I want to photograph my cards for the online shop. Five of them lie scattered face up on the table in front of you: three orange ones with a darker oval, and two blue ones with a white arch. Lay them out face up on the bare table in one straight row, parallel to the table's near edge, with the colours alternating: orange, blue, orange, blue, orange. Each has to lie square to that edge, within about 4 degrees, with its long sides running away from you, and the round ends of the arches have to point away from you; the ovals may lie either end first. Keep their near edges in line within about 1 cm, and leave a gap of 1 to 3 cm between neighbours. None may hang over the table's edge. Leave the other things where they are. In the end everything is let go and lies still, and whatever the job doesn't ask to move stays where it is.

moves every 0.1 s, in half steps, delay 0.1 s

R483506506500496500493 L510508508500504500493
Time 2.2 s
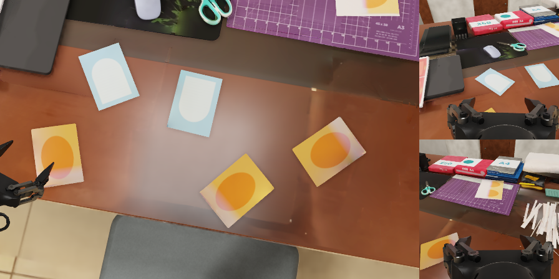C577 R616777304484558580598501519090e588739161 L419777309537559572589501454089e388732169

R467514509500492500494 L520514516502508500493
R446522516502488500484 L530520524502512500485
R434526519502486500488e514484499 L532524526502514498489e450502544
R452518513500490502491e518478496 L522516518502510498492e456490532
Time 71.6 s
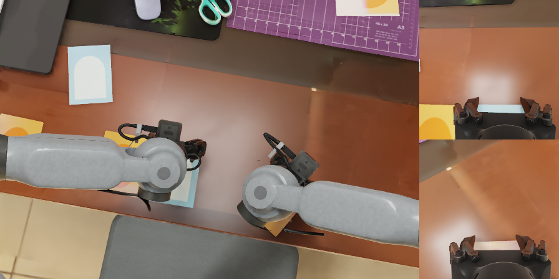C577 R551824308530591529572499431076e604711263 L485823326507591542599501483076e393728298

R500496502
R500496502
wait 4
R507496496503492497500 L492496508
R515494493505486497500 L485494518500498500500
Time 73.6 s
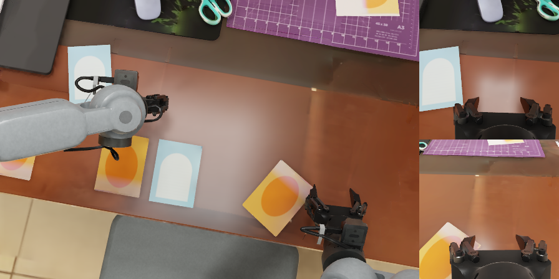C577 R565817298505574567600500492076e622697227 L464818350503591541600500492076e381717295

R525508472512470497500 L447500559500492500500
R516510472512470499500 L448500561500492502500
R509510475515470501500 L448502561502492502500
R505510476515468501500 L448502561502492500500
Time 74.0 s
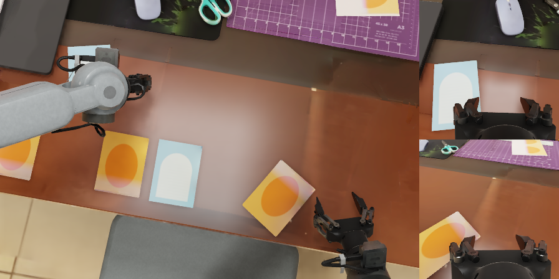C577 R566817295488566574599500516076e624693214 L454819360501591541600500496076e379715294

R497516476511466502500 L445504559502492500500
R493516477511468502500 L446504561502490500500
R484516481513468503500 L447506559500492500500
R475520479511466506500 L447508559500492500500
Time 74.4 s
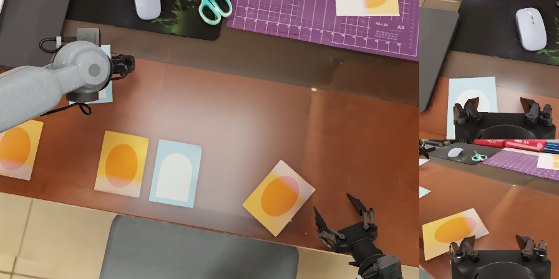C577 R563818292468557575592500539076e624693211 L445820371500591542600500501076e378714294

R469524480510464506500 L454508553502492500500
R467524481510464506500 L459508546502494502500
R479520486505476503500e497520515 L476504530
R480520486503480503500e497522507 L479504527500496500500
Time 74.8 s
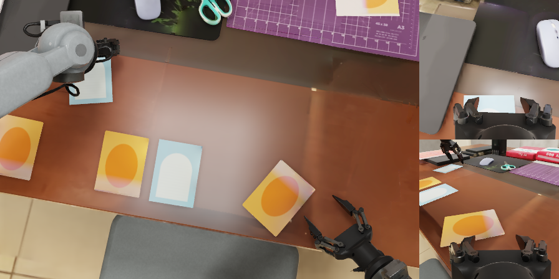C577 R557820289448549570580500559076e624696218 L436822380498591542600500505076e379714295

R479512488507480505500 L479506525
R485516489505484503500 L480504521
R484512493503486503500 L484502520
R487510495500488502500 L490504519500498500500
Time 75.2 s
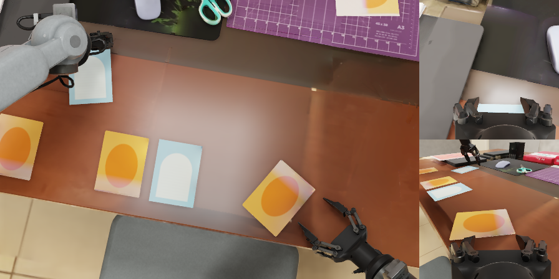C577 R553822287439545565573500569076e623700220 L433823384497591542600500507076e380714295

R493510495500492502500 L487504515
R497514495 L493508508e506490509
R500516498 L499510504e506490509
R501516494 L498510502
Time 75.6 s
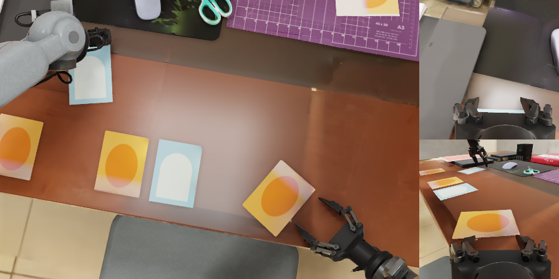C577 R551823287435544562570500572076e623703219 L432824386497591541600500507076e382714297

R497514497 L498510500
R497514497 L498512500
R497514497 L498514500
R497512497 L498512500
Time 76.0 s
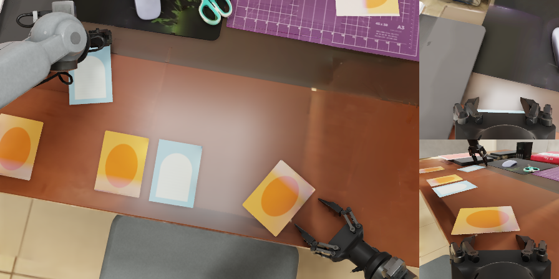C577 R552826287435544563570500572076e623705218 L432826386497591542600500507076e383714297

R497508497 L498510498
R497506495 L497508495
R499506494 L497508495
R499506494 L497508495
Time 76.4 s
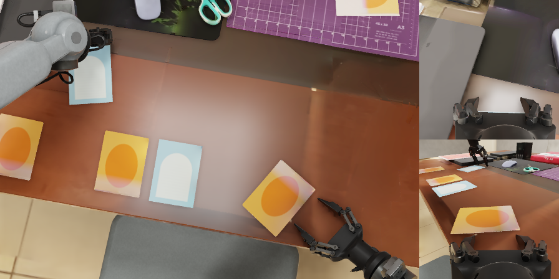C577 R551826287435543563570500572076e622706218 L432826387497591542600500507076e383714298

R499506494 L497508495
R499504494 L497508495
R499504496 L497508495
R499504496 L497508495
R496504499500496498500 L497508488
R492504502502492498500 L496508482498500502500
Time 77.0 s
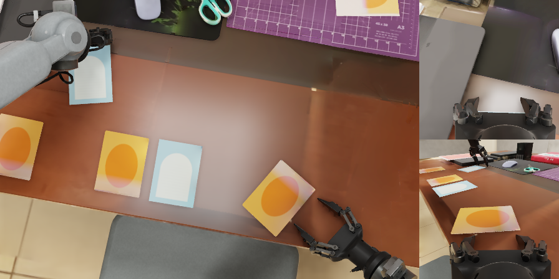C577 R551826287435543562569500572076e622706218 L432826387497591542600500508076e383714297

R488504509502494498500 L498508472
R485504514 L500508465498502502500
R485504516500494498500e499510496 L500506461498508500500
R485506516500490498500e499512494 L502506461498512500500
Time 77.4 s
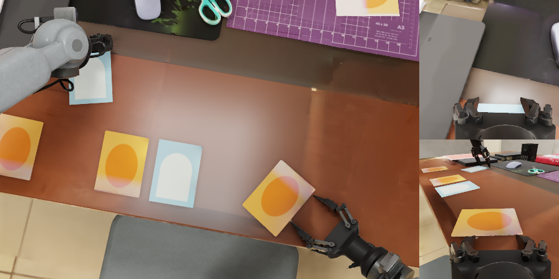C577 R548826289433543560566499575076e622707219 L432826383497591542600501506076e381714296

R491506514500490498500 L500506463498512500500
R493506514500490498500 L502506465500512500500
R491506514500488498500 L500506465500510500500
R491506516500488498500 L499508466498510500500
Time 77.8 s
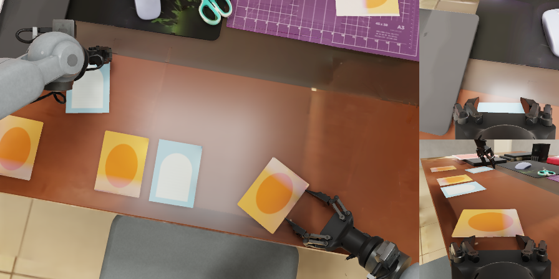C577 R545826292427543554559499581076e622708220 L432826376500590543600501498076e376712293

R491506516500488498500 L500506465498512500500
R491506516500488498500e497514503 L498506464498512500500
R489506517500488498500e496516501 L498506462498512500500e484484491
R491506514500490500500 L496506464498510500500e486484491
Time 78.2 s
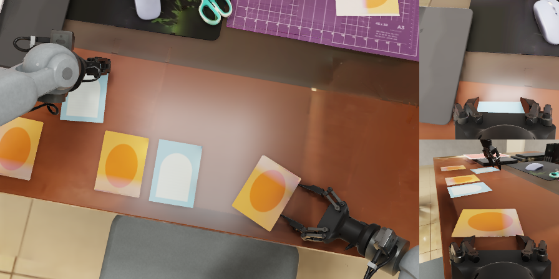C577 R542826294423543547551499586076e621710222 L432826371504590543599501490076e373711290

R488506513500492500500 L494508462498510500500
R487506513500492498500 L494508462498508500500
R485506514500492498500 L493506461498508500500
R487506513500492498500 L495506458498508500500
